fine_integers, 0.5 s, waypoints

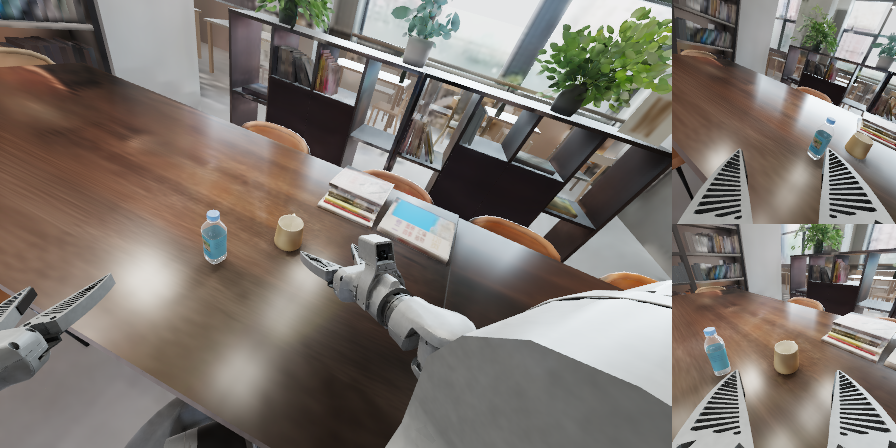R 266 -262 210, 91 1 -42, 1 -100 0, 119. L 273 195 208, 90 -28 -33, -19 -95 26, 104. Base. Head -27 41. Camera -108 -2 649, 65 -44 -61, -39 -89 23
26637,-26171,20986,-26418,-77,-16886,11863,27308,19530,20786,23259,-150,15756,10398,0,0,0,-4685,7232

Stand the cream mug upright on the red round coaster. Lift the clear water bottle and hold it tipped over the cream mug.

38283,-26097,15060,-27188,-396,-15336,11863,38157,9213,14306,20712,-7505,14232,10458,0,0,0,-4685,7232
